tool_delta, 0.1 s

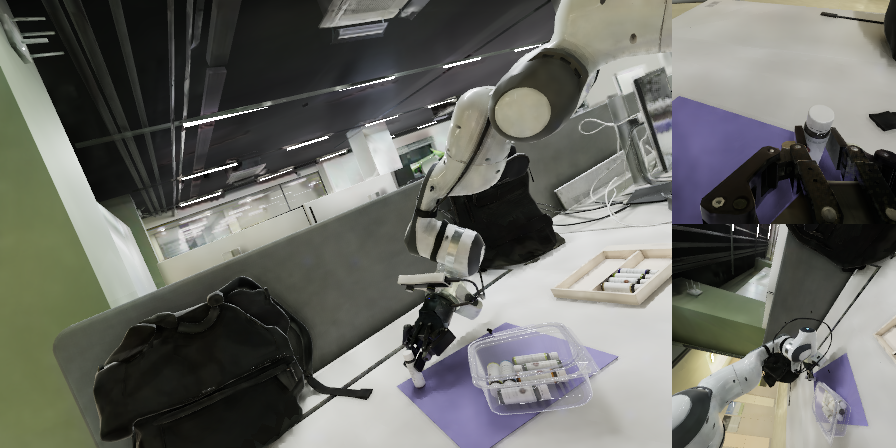R 30 378 698, -72 42 -55, -60 0 80, 23. Camera 431, -2 5 100, 93 37 0

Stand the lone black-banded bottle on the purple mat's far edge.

R490503504500500500477
